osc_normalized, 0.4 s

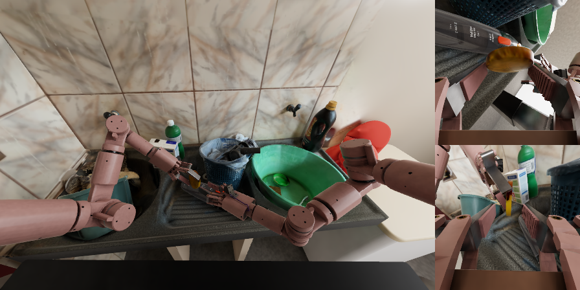R 404 44 215, 58 79 -20, 73 -61 -31, 43. L 439 99 209, -16 -74 -65, -18 -62 76, 65. Base. Camera 56 -1 716, 77 0 -63, 0 -100 0

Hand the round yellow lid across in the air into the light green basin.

[0.149, 0.195, -0.023, 0.020, 0.015, 0.000, -0.09, 0.002, 0.000, 0.000, 0.000, 0.000, 0.000, 0.00, 0.000, 0.000, 0.000]
